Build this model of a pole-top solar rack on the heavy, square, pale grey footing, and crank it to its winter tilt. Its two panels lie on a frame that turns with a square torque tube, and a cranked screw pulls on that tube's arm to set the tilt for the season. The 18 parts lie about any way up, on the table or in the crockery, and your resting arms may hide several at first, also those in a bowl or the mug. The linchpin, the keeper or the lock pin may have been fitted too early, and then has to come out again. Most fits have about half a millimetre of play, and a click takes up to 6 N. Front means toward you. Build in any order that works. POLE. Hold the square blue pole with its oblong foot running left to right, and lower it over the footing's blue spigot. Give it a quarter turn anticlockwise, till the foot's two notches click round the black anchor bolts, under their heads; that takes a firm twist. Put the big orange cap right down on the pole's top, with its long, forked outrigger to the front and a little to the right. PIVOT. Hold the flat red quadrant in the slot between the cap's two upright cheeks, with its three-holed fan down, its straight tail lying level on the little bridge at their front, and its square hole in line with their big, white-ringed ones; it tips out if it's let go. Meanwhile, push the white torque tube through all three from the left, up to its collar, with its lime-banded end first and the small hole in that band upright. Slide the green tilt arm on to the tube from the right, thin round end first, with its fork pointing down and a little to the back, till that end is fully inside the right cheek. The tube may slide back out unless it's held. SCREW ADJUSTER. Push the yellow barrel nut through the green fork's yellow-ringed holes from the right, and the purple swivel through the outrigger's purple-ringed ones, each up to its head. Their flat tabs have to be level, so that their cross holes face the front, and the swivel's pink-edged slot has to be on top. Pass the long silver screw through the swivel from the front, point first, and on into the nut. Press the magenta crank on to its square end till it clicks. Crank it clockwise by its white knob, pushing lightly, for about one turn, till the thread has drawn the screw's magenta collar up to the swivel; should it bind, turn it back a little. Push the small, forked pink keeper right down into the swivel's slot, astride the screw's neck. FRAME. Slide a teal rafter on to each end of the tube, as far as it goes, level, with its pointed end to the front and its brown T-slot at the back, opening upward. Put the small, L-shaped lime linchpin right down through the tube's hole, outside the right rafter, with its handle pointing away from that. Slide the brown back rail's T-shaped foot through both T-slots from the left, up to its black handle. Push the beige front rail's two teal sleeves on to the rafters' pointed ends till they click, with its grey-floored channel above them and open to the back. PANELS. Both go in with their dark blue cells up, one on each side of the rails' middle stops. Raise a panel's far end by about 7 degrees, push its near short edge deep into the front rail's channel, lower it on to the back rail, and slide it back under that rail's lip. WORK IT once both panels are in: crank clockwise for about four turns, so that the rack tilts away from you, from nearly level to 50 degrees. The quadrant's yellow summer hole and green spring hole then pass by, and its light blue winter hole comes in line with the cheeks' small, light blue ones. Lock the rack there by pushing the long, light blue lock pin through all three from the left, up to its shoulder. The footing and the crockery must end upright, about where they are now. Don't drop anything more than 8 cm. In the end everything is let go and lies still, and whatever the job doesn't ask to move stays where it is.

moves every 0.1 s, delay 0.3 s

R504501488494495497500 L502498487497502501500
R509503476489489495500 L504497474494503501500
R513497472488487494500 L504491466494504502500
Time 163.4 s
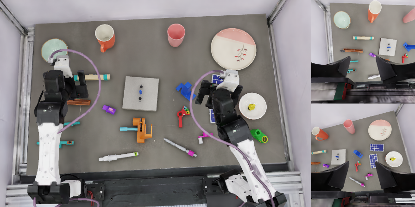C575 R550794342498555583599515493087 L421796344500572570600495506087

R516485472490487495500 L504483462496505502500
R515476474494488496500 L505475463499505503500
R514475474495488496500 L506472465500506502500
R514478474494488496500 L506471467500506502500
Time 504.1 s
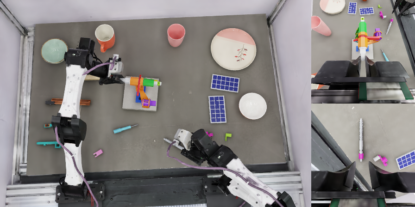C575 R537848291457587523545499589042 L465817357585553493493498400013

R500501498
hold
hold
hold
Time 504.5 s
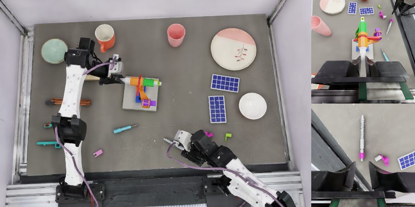C575 R538849291458588522544499590042 L465817357585553493493498400013

R500504501501500501500
R499509502
R498512502
R496512504
R493510506503501503500
R492510506502501502500
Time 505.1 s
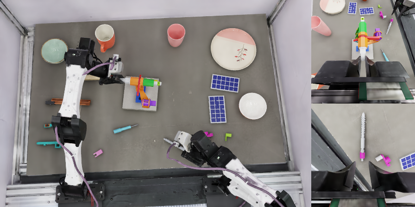C575 R538851290458588521544499590042 L465817357585553493493498400013

R491509507502501502500
R491507508502501502500
R492505508502502502500
R494504506
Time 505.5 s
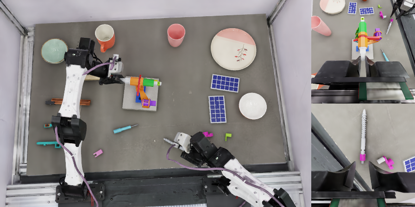C575 R537856290458588521543499590042 L465817357585553493493498400013

R495505504501502501500
R497505503
R498504503
R498501504
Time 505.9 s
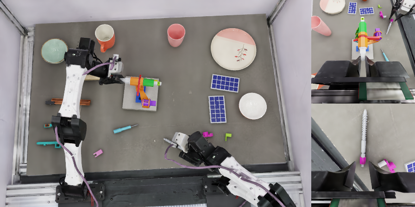C575 R536858291458588521542499591042 L465817357585553493493498400013

R498500504
R498499504
R499499503
R499499503
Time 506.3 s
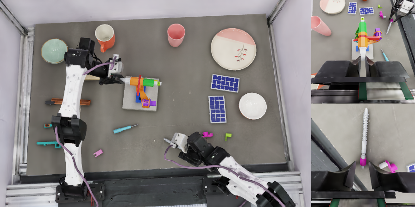C575 R536860290458588520542499591042 L465817357585553493493498400013

R500500502
R500500502
hold
R500500501500500499460
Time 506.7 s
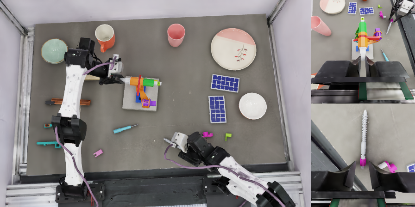C575 R536859291457588521543499590042 L465817357585553493493498400013

R500500500500500499460
R500500500500500499471
R500499500500499500482
R500499500499499500482
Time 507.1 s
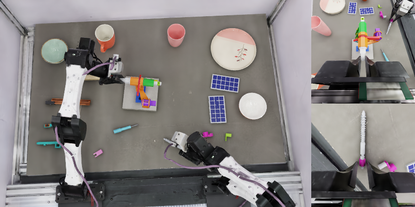C575 R536860291458588522544499590024 L465817357585553493493498400013

R500499500499499500482
hold
hold
R499498500
R499498499
R499498499
R499498499
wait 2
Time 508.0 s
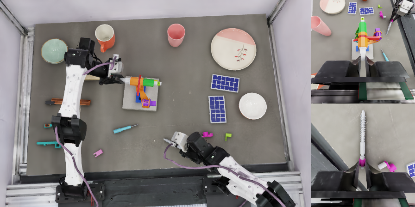C575 R535860291458588522544498590018 L465817357585553493493498400013

hold
hold
hold
hold
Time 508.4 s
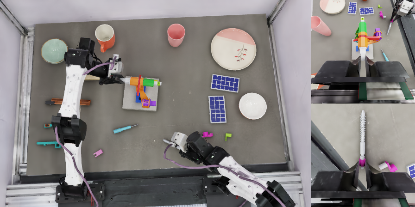C575 R535860291457588521543500590018 L465817357585553493493498400013

R504487498499503498490
R508475494496506496490
R497468502498513501490
R485467511502519507490
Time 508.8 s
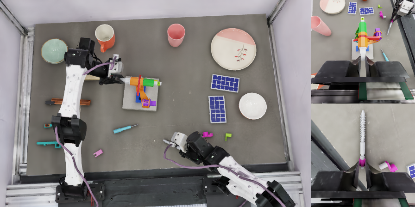C575 R536859290458589520543500590018 L465817357585553493493498400013

R480478513502522509490
R476486511501522510490
R474489512501522511490
R471489514502523513490
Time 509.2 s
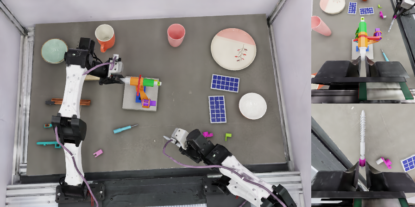C575 R533850292458588524552502585018 L465817357585553493493498400013

R469487515503523514490
R467484516503522515490
R466483515503522516490
R466482516503522517490
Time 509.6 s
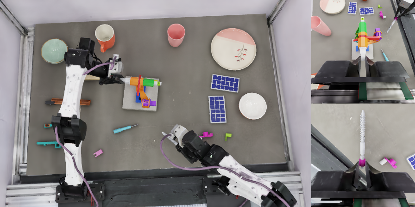C575 R529850291458587527564507577018 L465817357585553493493498400013

R466482514503522518490
R466481514502521518490
R465480514502521518490
R465480514501521519490
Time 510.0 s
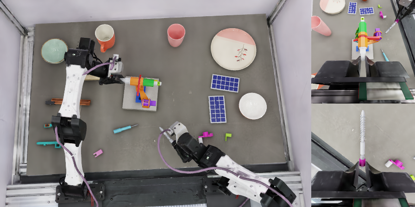C575 R523848292455583533575515565018 L465817357585553493493498400013

R465478513501520519490
R465478513501520520490
R465477512501520520490
R464476511501519521490
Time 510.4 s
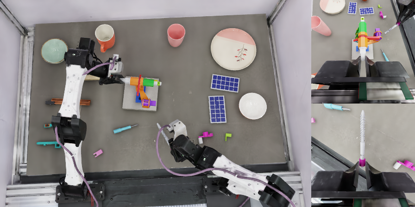C575 R515846293452579538582526551018 L465817357585553493493498400013

R465475511500519521490
R465474511500519522490
R465473510500519522490
R465473509500519522490
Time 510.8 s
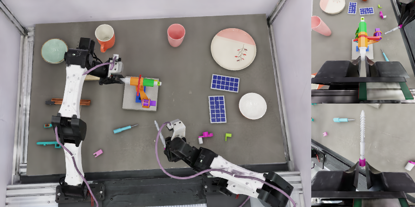C575 R508843292449575542585537538018 L465817357585553493493498400013

R466472509499518522490
R467471509498518523490
R468470509498518523490
R468469507498517524490
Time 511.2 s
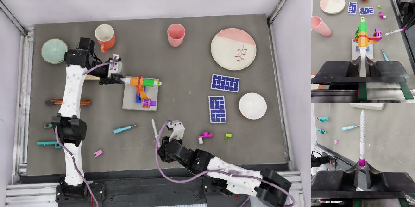C575 R502841292446571545584547527018 L465817357585553493493498400013

R468469506498517524490
R468469506497517524490
R469468505496516524490
R469467504496514524490
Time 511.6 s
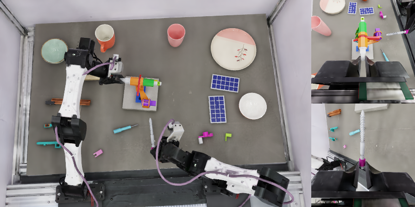C575 R495837291442565549579561513018 L465817357585553493493498400013

R472468508497511522490
R474470513498509521490
R479474514499507517490
R485477515501506513490
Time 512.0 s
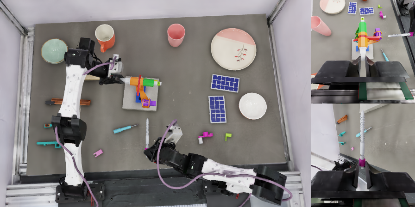C575 R489834290438560550570571501018 L465817357585553493493498400013

R490480516502505511490
R492481517502505509490
R493483516502504508490
R493485515502504507490
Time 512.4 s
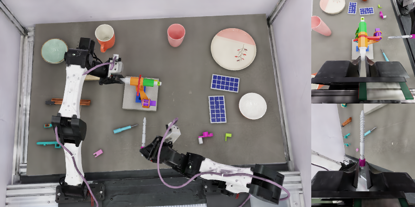C575 R486832292436558551566575497019 L465817357585553493493498400013

R493486514503503507490
R494486513503503506490
R493485511504502506490
R492484509504502507490
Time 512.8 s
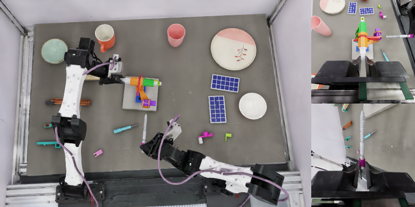C575 R486832295438558552565575495019 L465817357585553493493498400013

R492485507504501506490
R492485507504501506490
R492485507504501506490
R492485507504502506490
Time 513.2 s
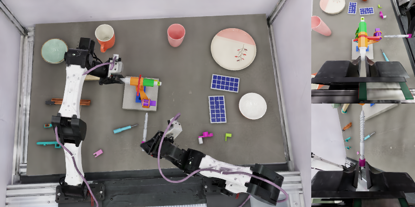C575 R487832296438558553565575494019 L465817357585553493493498400013

R492485506504502506490
R494488506503502505490
R497492504503502503490
R499497503
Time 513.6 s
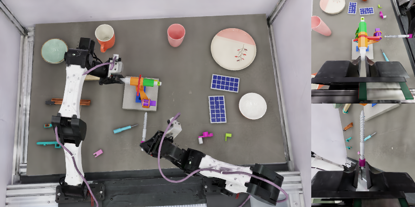C575 R485830296436556553563577495019 L465817357585553493493498400013

hold
hold
R502502499
R501502499
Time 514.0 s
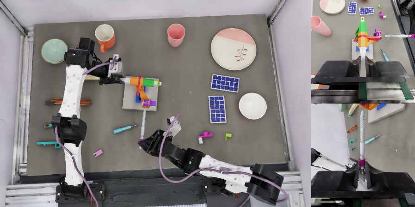C575 R484828298435552555561579496019 L465817357585553493493498400013

R501502499
R501503499
R501502499
R501502499
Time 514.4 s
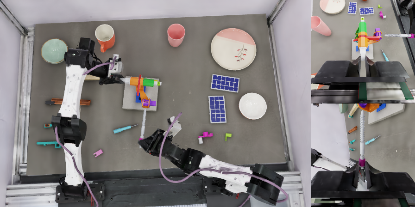C575 R484828298436552556561579496019 L465817357585553493493498400013

R501502499
R501502499
R501503500498498500490
R500503502498497501490
R500504504498497501490
R501505505
R500504505499498501490
R499502502
hold
R499501498
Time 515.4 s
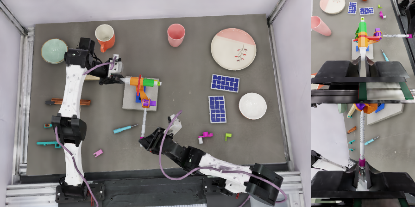C575 R485829300436553555561579495019 L465817357585553493493498400013

R499500498
hold
R500502499
R501503499
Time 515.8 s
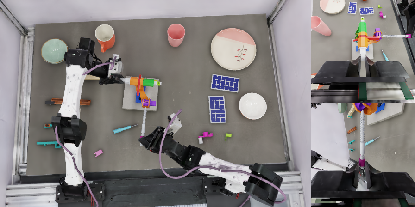C575 R485828301435553555560580495019 L465817357585553493493498400013

R502504499
R502504499
R502504499
R501502500
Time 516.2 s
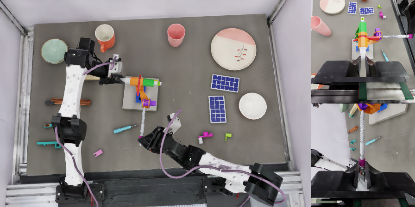C575 R484828300433552554559580496019 L465817357585553493493498400013

R501502500
hold
R502501502500501499490
R502501504
R502501504
R502501503
hold
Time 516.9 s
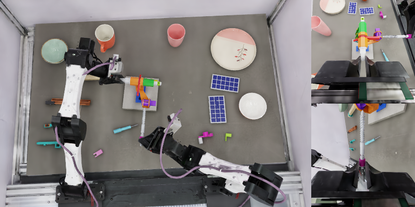C575 R484829300434552554560580496019 L465817357585553493493498400013

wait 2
R500501501
R500501502
R500501503
R499500504
R499499505
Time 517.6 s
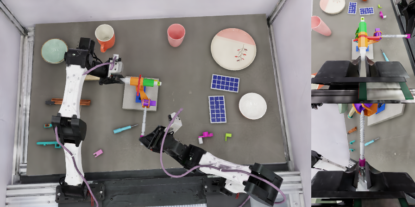C575 R485829301435552555560580495019 L465817357585553493493498400013

R499498507
R499496505
R498494504
R496493502
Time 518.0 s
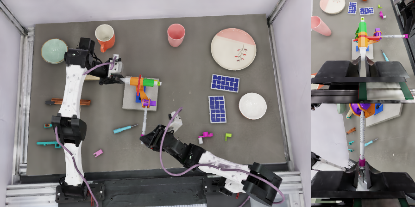C575 R486830303435554554561579495019 L465817357585553493493498400013

R496493501
R496493501
R496493501
R496493501
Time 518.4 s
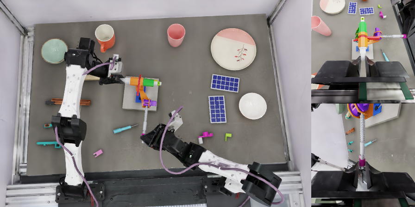C575 R486831304436554554562579494019 L465817357585553493493498400013

R496493501
R496493501
R496493502
R497494502
R498495501
R499498500
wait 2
R501500503
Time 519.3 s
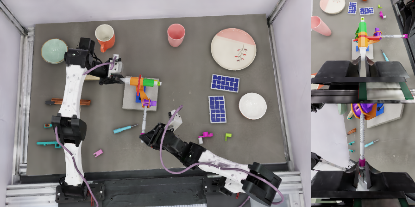C575 R485829304435553554560580495019 L465817357585553493493498400013

R501500506
R502500508
R502500511
R502500508
R502500508
R502499508
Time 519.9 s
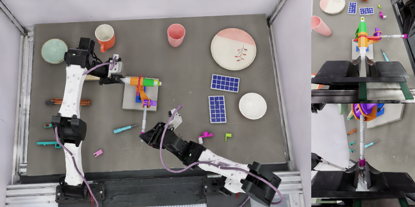C575 R485829305434553553560580495019 L465817357585553493493498400013

R502499508501503500490
R502499508502503500490
R502499508502503500490
R502499507501503500490
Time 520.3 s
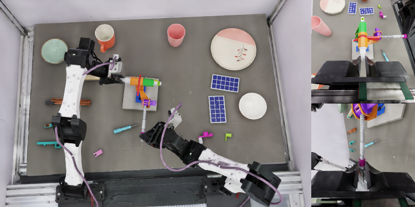C575 R485829305433553552560580496019 L465817357585553493493498400013

R502499507501503500490
R502499507501503500490
R502499507501503500490
R502498506501503500490
R502498506501503500490
R502498506501503500490
R502498506501503500490
R502499506501503500490
R503499506501503500490
R503498506501503500490
R503499506501503500490
R502499503501503500490
R502499500501503500490
R502499499501504500490
R501498496501503500490
R501498494501503500490
R501498492
R501498492
